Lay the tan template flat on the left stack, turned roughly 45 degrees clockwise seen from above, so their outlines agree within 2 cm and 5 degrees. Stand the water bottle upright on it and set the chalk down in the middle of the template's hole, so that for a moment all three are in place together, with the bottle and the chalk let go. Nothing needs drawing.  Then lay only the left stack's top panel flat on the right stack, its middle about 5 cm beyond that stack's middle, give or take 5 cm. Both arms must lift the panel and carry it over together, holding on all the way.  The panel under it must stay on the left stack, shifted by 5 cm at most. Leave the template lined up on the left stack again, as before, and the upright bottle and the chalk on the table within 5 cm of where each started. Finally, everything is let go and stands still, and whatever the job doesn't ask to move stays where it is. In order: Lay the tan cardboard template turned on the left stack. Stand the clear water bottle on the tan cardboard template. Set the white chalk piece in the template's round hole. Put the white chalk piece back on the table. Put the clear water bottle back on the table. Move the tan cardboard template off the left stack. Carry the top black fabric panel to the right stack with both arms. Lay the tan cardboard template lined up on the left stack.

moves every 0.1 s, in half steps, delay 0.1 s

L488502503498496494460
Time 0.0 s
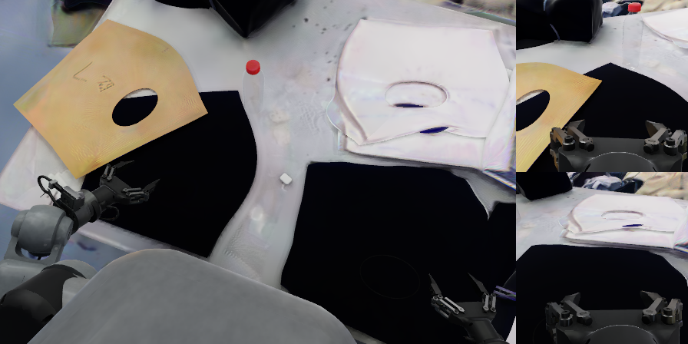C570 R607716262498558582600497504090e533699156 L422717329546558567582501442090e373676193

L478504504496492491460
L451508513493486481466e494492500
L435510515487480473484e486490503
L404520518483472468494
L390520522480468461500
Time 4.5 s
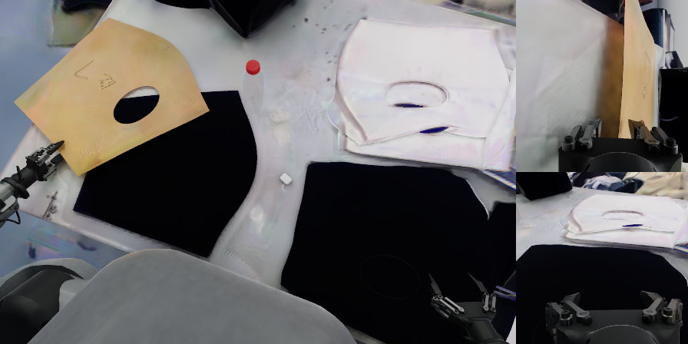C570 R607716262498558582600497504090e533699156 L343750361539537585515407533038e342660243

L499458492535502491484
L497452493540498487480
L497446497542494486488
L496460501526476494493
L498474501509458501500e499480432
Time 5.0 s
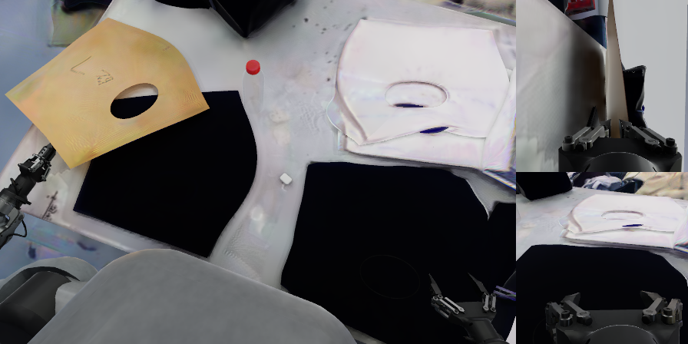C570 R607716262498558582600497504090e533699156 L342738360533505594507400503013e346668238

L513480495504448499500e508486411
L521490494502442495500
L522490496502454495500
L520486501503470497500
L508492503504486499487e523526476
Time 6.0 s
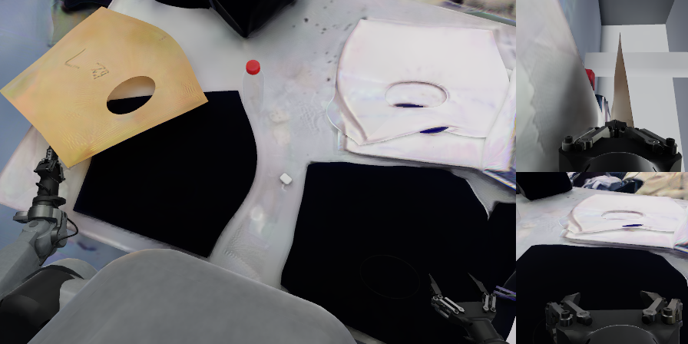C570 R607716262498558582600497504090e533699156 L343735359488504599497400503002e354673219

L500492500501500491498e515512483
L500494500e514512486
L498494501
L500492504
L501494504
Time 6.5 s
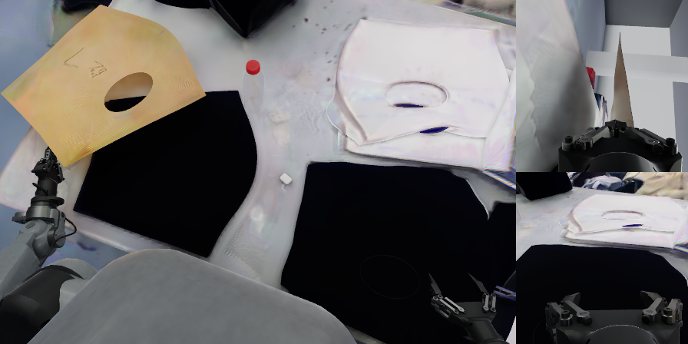C570 R607716262498558582600497504090e533699156 L343734358489504599491400503002e355674216

L501494504
L501496502
hold
hold
hold
R492496512500498500486 L504500499500504500498
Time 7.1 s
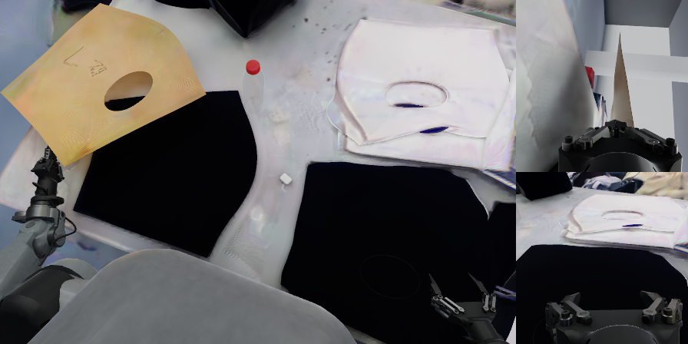C570 R607716262498558582600497504090e533699156 L343734359489504599491400503002e355674217

R484490524500496500486 L507500495500508500498
R470480548500494500490e530478478 L511504489501516502498
R460472563497492499500e545470474 L515508483499522503498e493490503
R447474568495486498500 L519514477497528503498e488486509
R446470575497486499500 L518512474499532503498
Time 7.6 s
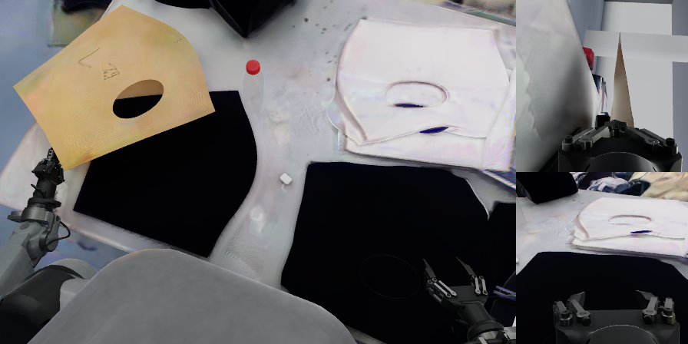C570 R600712273494559581600498509077e542693152 L349733357506502600492400503002e353672219

R449466578499488498500e585448475 L519514473500536504498
R450464580499488498500e632372431 L521518472498538505498
R441480568491486499500 L521518472498538505498
R438488565488484498500 L522514474498536505498
R437484570492484497500 L522510474497536503498
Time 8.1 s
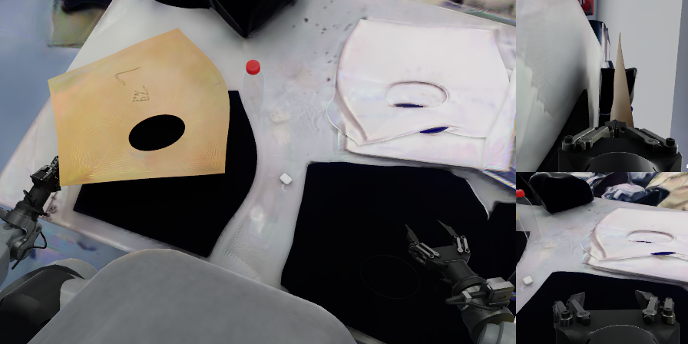C570 R588703293487559580599500516077e566675149 L357735350541503591497400504002e347667229

R438482572495484498500 L523508476497538503498e475472574
R435482571497486497500 L522506479500538504498e478472580
R438482572497488497500e597432567 L524508473498538505498
R432482574497486499500e595426579 L516512476498528507498
R434484573499486496500 L511512485500522506498
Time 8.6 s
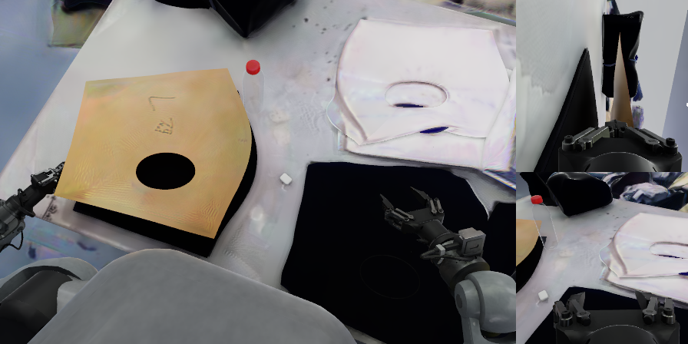C570 R572698312479560577597501525077e591654162 L364735344568504573501400505002e344664244

R438488572499488496500 L508516493503512507498
R438488572499488496500e582350616 L500520500504504509498e501502523
R439492569498490494500e568302641 L499512496502500506514e498494518
R437504563494488491500 L499502496499500503510
R435514558493488492500 L499508498492500507516
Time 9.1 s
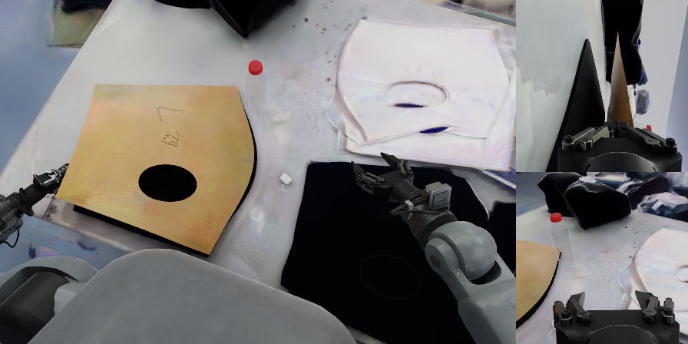C570 R556694330473559576595502532077e607625190 L365737343572506569506400502011e343662249

R435514560495488493500 L497520499484500515509
R430512562496488495500 L496534501476500522513
R429510565497490497500 L498550501470500527508e480426536
R427508565499490496500 L500548500471502524508e483430545
R429508565499490496500e475486606 L504548494474504521505
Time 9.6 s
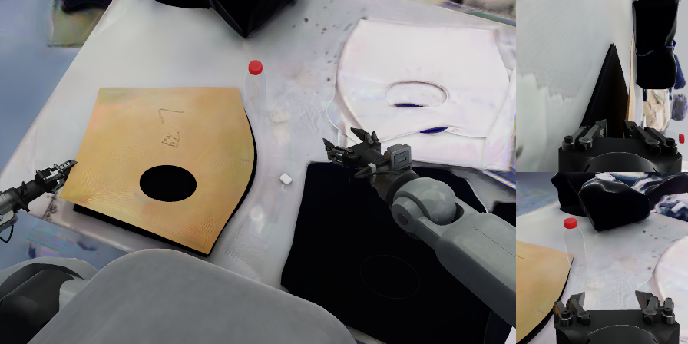C570 R540695347469561573592500539077e605603222 L363746346568533566525406522027e340651253

R429504566499490498500e473494601 L490532487485500512500
R428504569500492500500 L482512486
R426504570499492498500 L460496481e501486519
R426504568499492498500 L447486476e499478526
R426502568499492498500 L453470478
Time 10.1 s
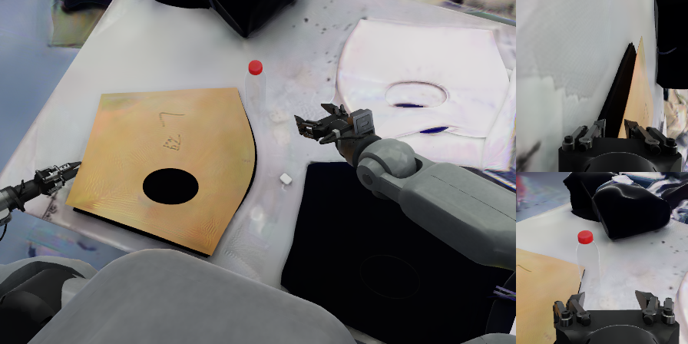C570 R523695364465561571590500545077e597601246 L358747343566539564528408527030e339643260

R428502567499492498500 L462456480
R428502567500490500500e456518575 L480462486
R426502568500490500500e455522571 L490480485
R431502566500492500500 L494494485
R430502562500492500500 L497502493
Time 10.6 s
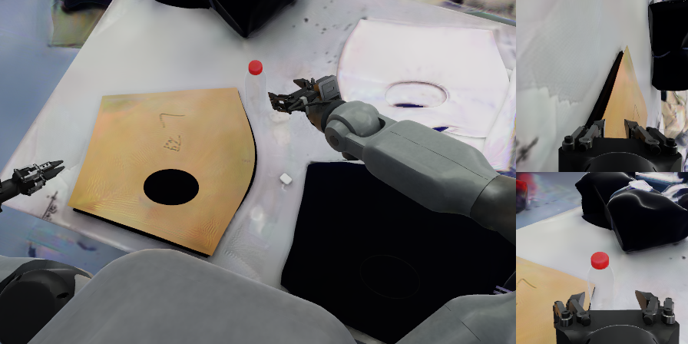C570 R507695381460562568586500550077e587603263 L352738340566540564529408528030e340632269

R445502547 L499504496e502500506
R459502533 L497504497
R478502515 L497502497
R491502504 L497504497
L497504497
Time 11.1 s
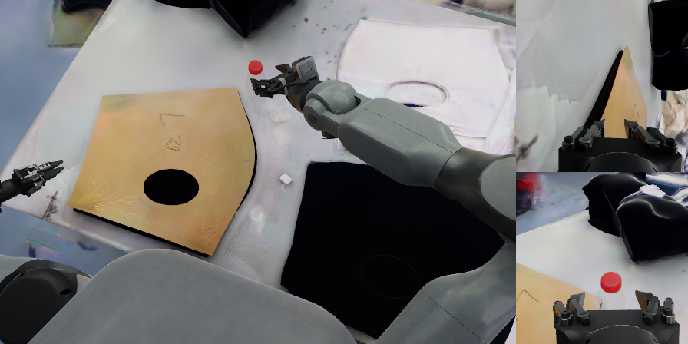C570 R499695388459561567585500552077e579604272 L352738340566541563529409528030e340632269

hold
hold
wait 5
R494512513
R488522524
R479540540
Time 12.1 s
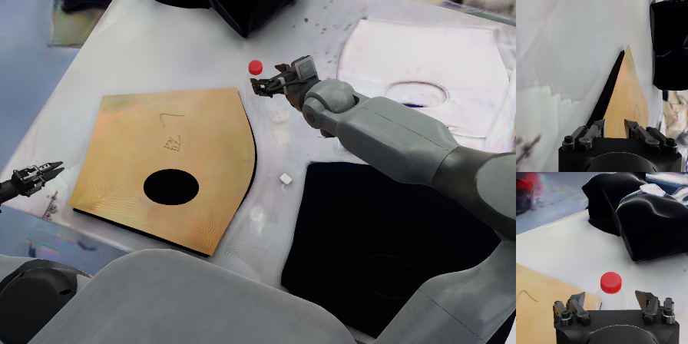C570 R498697390459562567585500552077e577607274 L352738340566541563530409528030e340632270

R471550552
R474546544
R477534535e478544526
R488516520502498499460e494532511
R496506506501498502460
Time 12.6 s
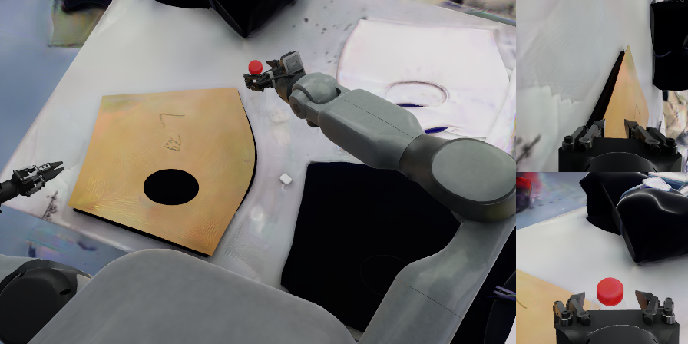C570 R493706400459562567585499553065e571614281 L352738340566541563530409528030e340632270

R500500500500500500460
R503498503500500500460
R503498501500500500462
R503498501500500500462
R502498499500500500462
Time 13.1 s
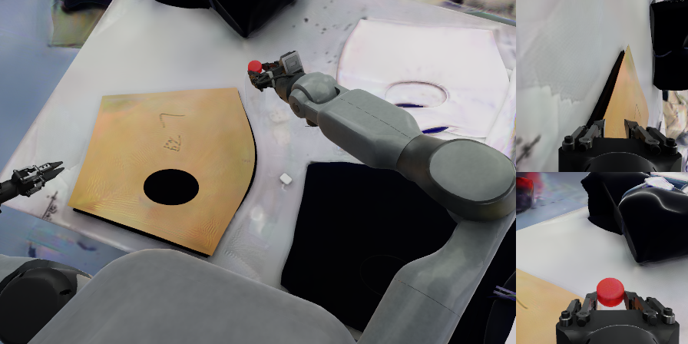C570 R493706400458562567585500553039e571615281 L352738340566541563530409528030e340632270

hold
R502486499
R500474500
R492452497
R484428498
R456438476e513488489
R433462455e509502494
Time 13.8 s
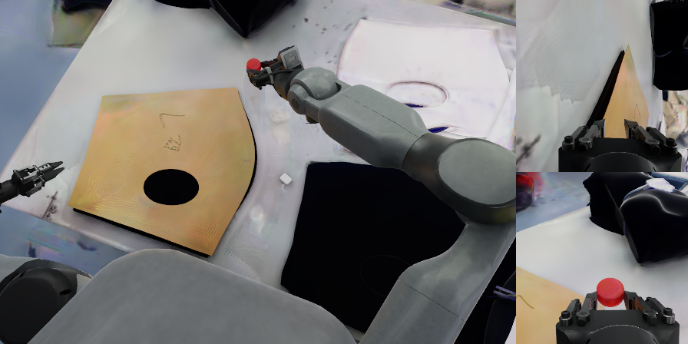C570 R491698397460563567585499552039e572612280 L352738340566541563530409528030e340632270

R413486437
R409492433
R414490439
R415488441e487514511
R437506460e492530512
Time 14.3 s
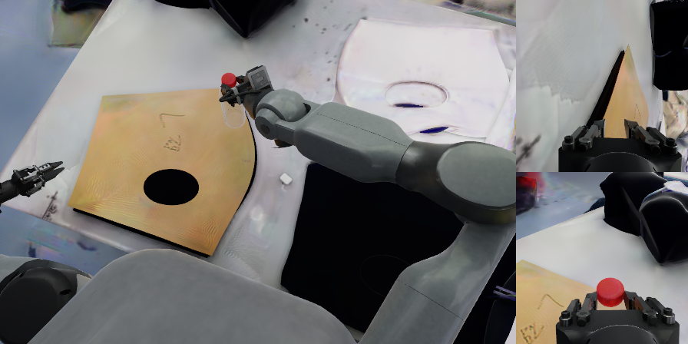C570 R474698382460563567585499552039e571612281 L352738340566541563530409528030e340632270

R459526477
R484532493
R493522498
R497506503503500501529
R498498505503500501529e503514501
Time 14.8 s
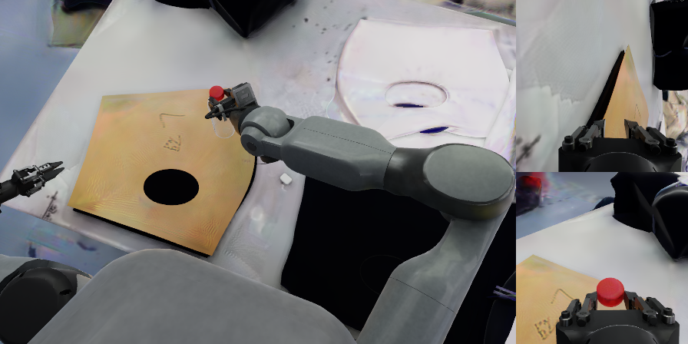C570 R467703378458562567585500553041e570618283 L352738340566541563530409528030e340632270

R499500503500500500526e503512501
R502504499498502501509
R503502501
hold
hold
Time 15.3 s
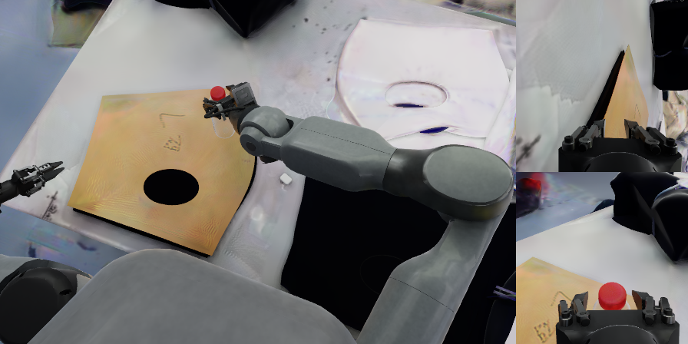C570 R467703378458561567585500553067e571619282 L352738340566541563530409528030e340632270

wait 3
R507490491
R514480480
R526462457
R539448440
R563484426504494500487
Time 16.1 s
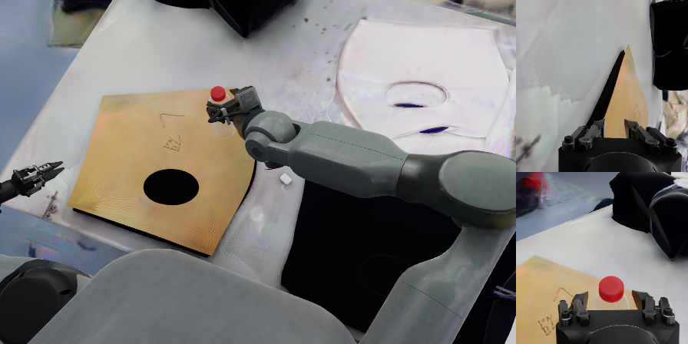C570 R472697370458562567585500553067e578618276 L352738340566541563530409528030e340632270

R582526418508490503487e594522416
R597576414504492505491e593546410
R597594419500492506500
R596604422500490504500
R596602426502492506500
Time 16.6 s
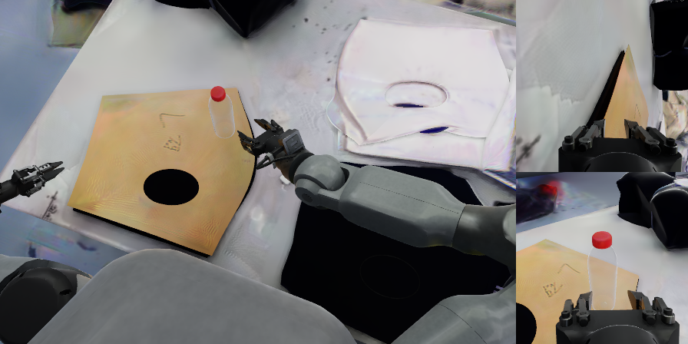C570 R489709354450556566579499561055e595622259 L352738340566541563530409528030e340632270

R596604422502492506500
R598606421502492506500
R600604426503492503500
R596604428501492504500
R583590437501494504500e518542441
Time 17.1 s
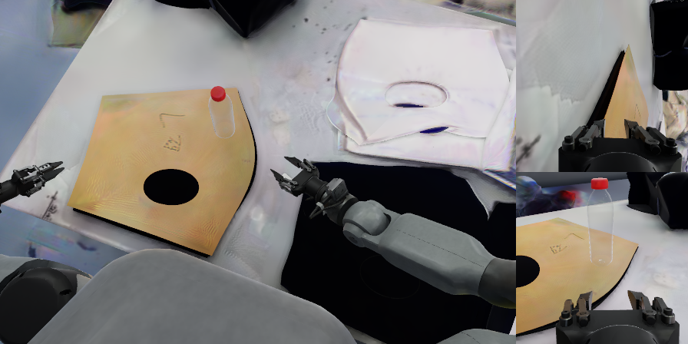C570 R513734334439548563572500570055e606632240 L352738340566541563530409528030e340632270

R576580447501496502500e511538453
R551556461
R535540473500498500500
R511518485
R506510493
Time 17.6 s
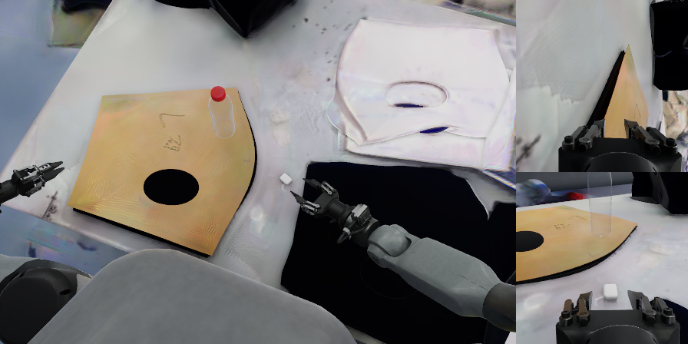C570 R524746326437547562570500571055e608639233 L352738340566541563530409528030e340632270

hold
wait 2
R488510509
R479520519
R464532534
R452542542
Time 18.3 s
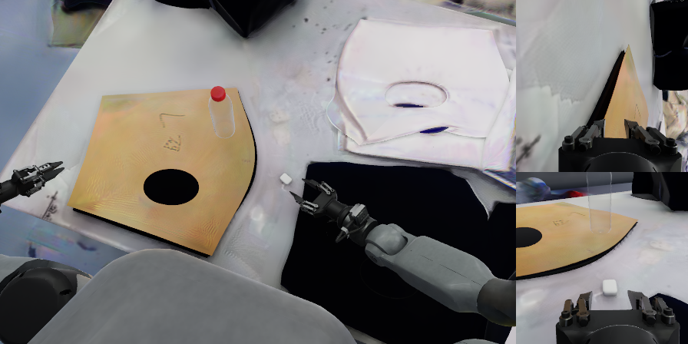C570 R522750329437547562570500571055e606641237 L352738340566541563530409528030e340632270

R454538535
R461528526
R480514514500500500460
R490502508500500500460
R497498503500500500460
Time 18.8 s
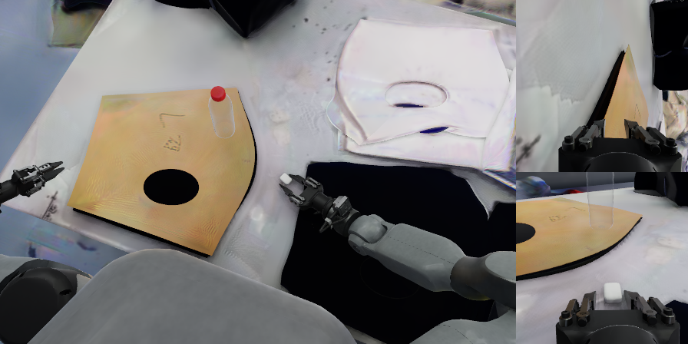C570 R515756334437547562570500572025e602647246 L352738340566541563530409528030e340632270

R497498503500500500476e502506493
R499498503500500500476e502506493
R500498500500500500476
hold
hold
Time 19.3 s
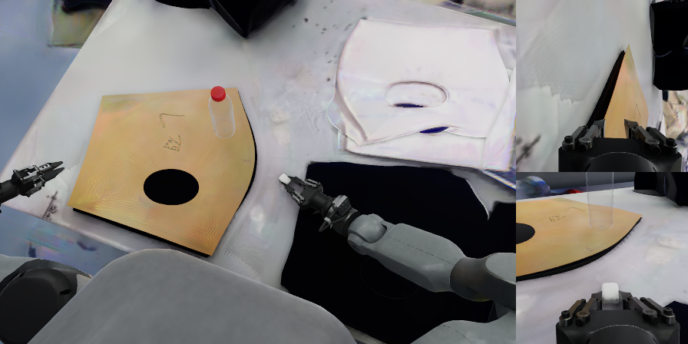C570 R515756335437547562570500572025e602646245 L352738340566541563530409528030e340632270

hold
R492484501
R487470499
R466440501
R451422502503498501490
R402438497503490503490
R372470497503486501490
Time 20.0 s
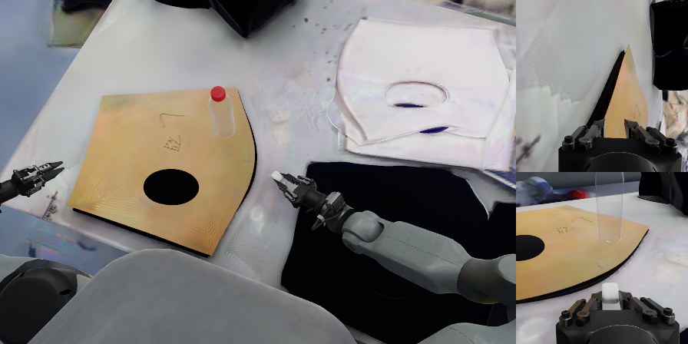C570 R507746334436547561569500573025e602643245 L352738340566541563530409528030e340632270

R342488487501480502490
R336494483499478503490
R336498483498478501490e440544573
R338498486500480500490e433550569
R337496489501482502490
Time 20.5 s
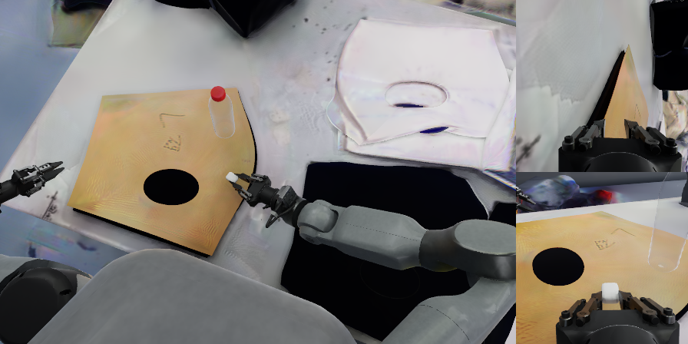C570 R471743332428548550557499582025e591649262 L352738340566541563530409528030e340632270

R336498487501480502490
R340500486501480502490
R347504487501482502490
R384530490501488502490e421562529
R417554492501494502490e438574505
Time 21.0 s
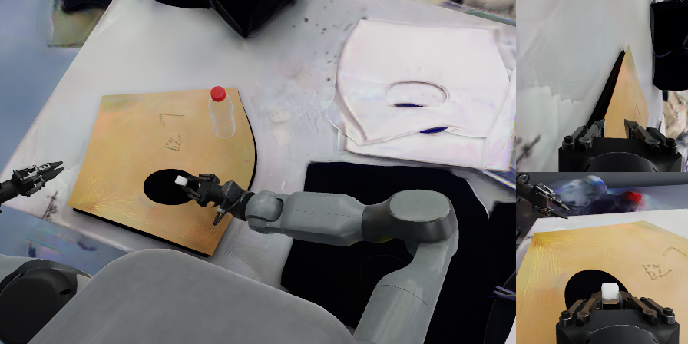C570 R432745329420547539543498590025e570660277 L352738340566541563530409528030e340632270

R457558493
R469540493
R484518498500500500526
R492508497500500500526e501522487
R498502501500500500522e508522482
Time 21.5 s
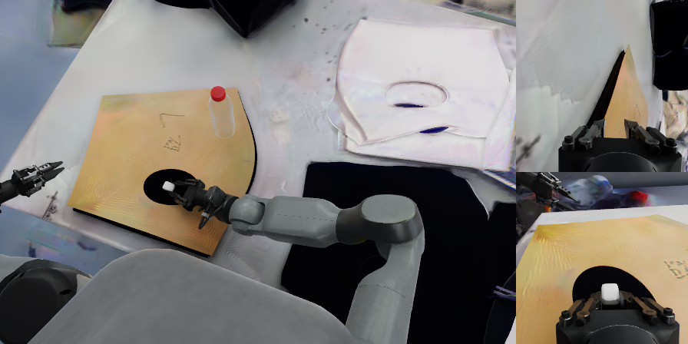C570 R426753328420547538542499591044e563669277 L352738340566541563530409528030e340632270

R503502501498500501507
R517494495
R530486488
R537480485e544496474
R540480487e544498470
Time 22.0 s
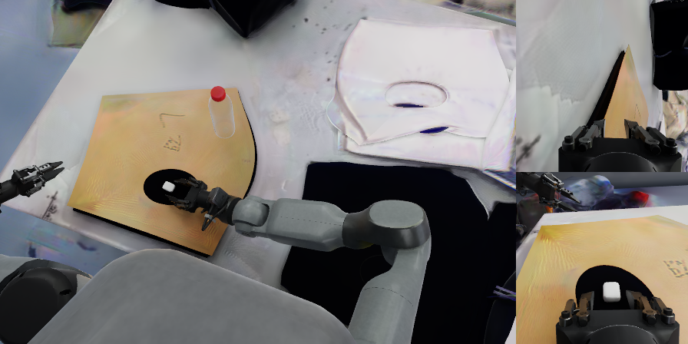C570 R430751326420547537542499591050e567670274 L352738340566541563530409528030e340632270

R525486492
R509496496
hold
hold
hold
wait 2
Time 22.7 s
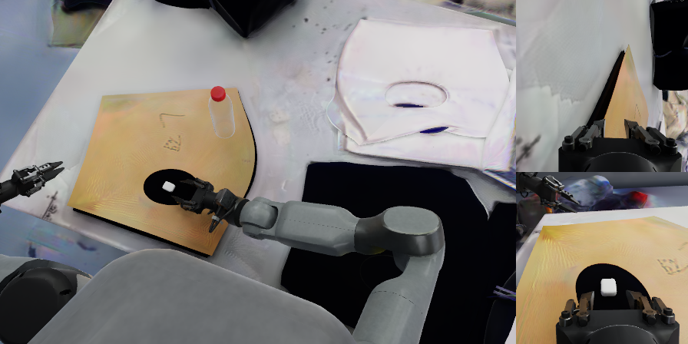C570 R433749326420547538542499591050e570670272 L352738340566541563530409528030e340632270

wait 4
R493504503
R483508507
R471516514
R462520517
R465516514
R471510509e477528496
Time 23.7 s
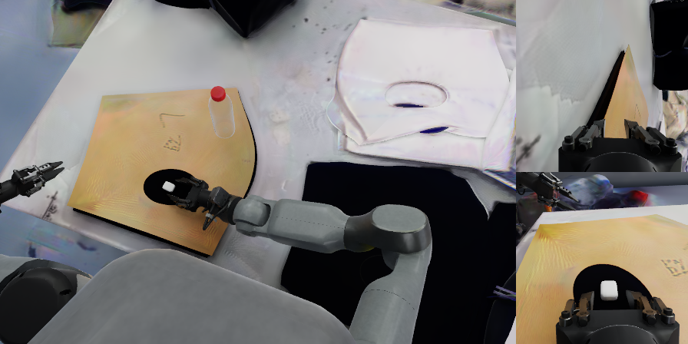C570 R427753328420547538542499591050e566673273 L352738340566541563530409528030e340632270

R485506506500500500460e491526488
R495502504498502501460
R499500503500502500461
R501500504500500500476
R501502502500500500476
